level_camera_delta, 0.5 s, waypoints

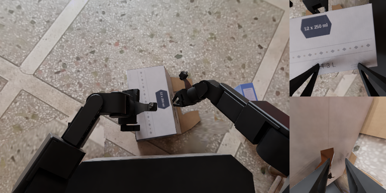R 167 884 186, -58 79 -20, 75 62 25, 39. L -2 778 127, 36 93 2, 1 1 -100, 99. Camera 950, 3 97 24, 100 -4 0

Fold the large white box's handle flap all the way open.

R512501502503500491501 L493507496498499502501
